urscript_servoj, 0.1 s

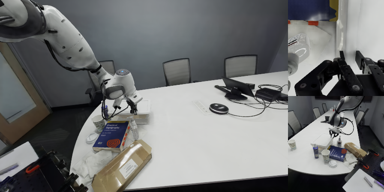R joints -2 45 -1 -107 31 166 29, 679 -37 133, 27 14 -95, 84 45 30, 29. Camera 203 -475 587, 72 52 -46, 54 -84 -10
servoj([-0.0419, 0.7814, -0.0116, -1.8721, 0.5417, 2.9000, 0.4987])
rq_move(172)

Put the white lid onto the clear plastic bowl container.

servoj([-0.0501, 0.8064, -0.0018, -1.8565, 0.5469, 2.9160, 0.4899])
rq_move(254)
